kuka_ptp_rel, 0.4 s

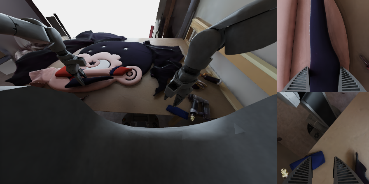R joints 47 -59 -142 -159 24 -49 52, 19 -169 124, 0 0 -100, 81 59 0, 55. L joints -32 60 150 -74 -31 9 -60, 262 493 63, 0 0 -100, -99 -16 0, 76. Base. Head 0 54. Camera -227 27 557, 60 0 -80, 0 -100 0

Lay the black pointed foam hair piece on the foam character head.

R: GRIP(56.2)
L: PTP_REL {A1 2.18, A2 -0.80, A3 -0.62, A4 2.47, A5 -0.50, A6 -0.88, A7 0.37}
L: GRIP(34.6)
